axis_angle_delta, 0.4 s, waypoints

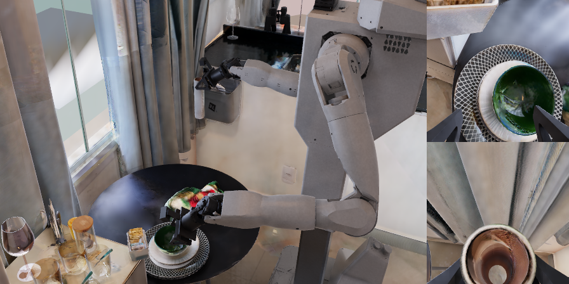R 690 -263 313, 81 11 -57, 13 -99 -1, 48. L 398 546 194, 64 4 -76, 37 -89 26, 67. Base. Camera -193 1528 1349, 34 -75 -56, -91 -41 0

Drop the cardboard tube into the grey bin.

right position: 1.3 -13.2 0.6; rotation: 0.04 0.09 -0.99 10.3; gripper: 4.3
left position: 0.0 0.0 0.0; gripper: 6.9
base: 0.0 0.0 0.0
